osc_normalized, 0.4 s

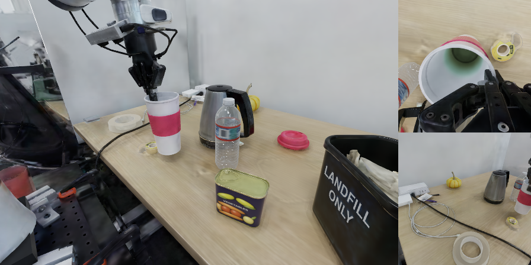R 381 62 186, 3 -8 -100, -14 99 -9, 5. Camera 133 -412 336, 59 68 -45, 74 -67 -3

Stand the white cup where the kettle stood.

[0.207, 0.215, -0.006, -0.004, -0.004, -0.010, 1.00]
